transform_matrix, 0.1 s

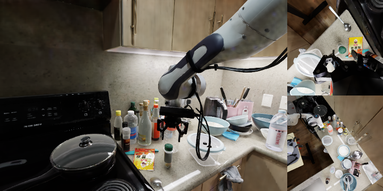R 664 95 155, 0 2 -100, 58 82 2, 71. Camera 172 475 490, 89 -42 -20, -42 -91 2
matrix: -0.817 0.577 0.003 0.664 0.577 0.816 0.024 0.095 0.012 0.021 -1.000 0.155; gripper: 0.071

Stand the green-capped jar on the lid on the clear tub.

matrix: -0.812 0.583 -0.004 0.671 0.583 0.812 0.003 0.098 0.005 0.000 -1.000 0.152
